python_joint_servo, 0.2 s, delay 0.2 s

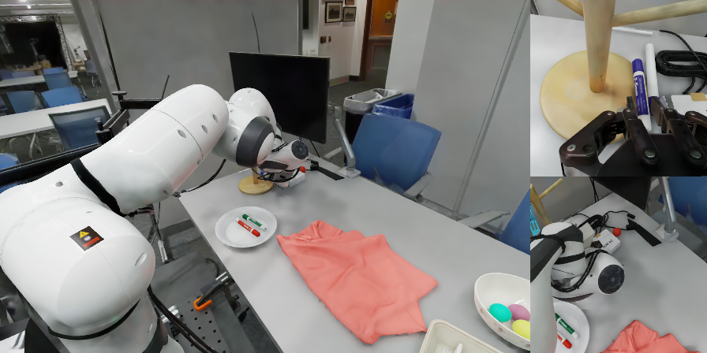R joints 25 71 18 -67 59 155 61, 632 556 50, 10 74 -66, 99 1 16, 28. Camera 93 -329 639, 43 75 -49, 85 -53 -6
arm.servo_j([0.437, 1.238, 0.320, -1.172, 1.037, 2.713, 1.061])
arm.gripper.move(0.028)

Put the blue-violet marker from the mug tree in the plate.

arm.servo_j([0.487, 1.343, 0.291, -1.010, 0.983, 2.680, 1.129])
